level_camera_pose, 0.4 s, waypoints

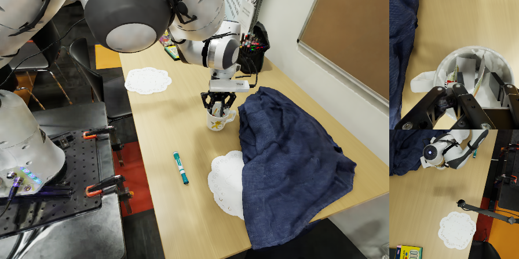R 133 581 651, 2 99 -17, -99 0 -11, 41. Camera 650, 6 72 69, 100 -8 0
R533645413502599483401500489041

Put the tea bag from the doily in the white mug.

R533645413502599483401500489052
